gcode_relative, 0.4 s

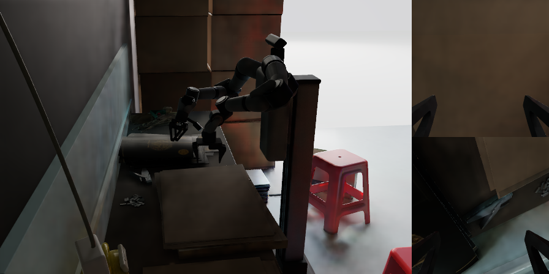R 439 -81 178, 33 26 -91, 24 91 34, 89. L 307 187 173, 2 1 -100, -100 -1 -2, 89. Camera 485 1799 872, -10 -93 -34, -99 10 0

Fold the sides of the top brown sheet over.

T1 G91 G1 X-38.2 Y39.8 Z-31.5 A-5.7 B2.1 C5.7 S89.8
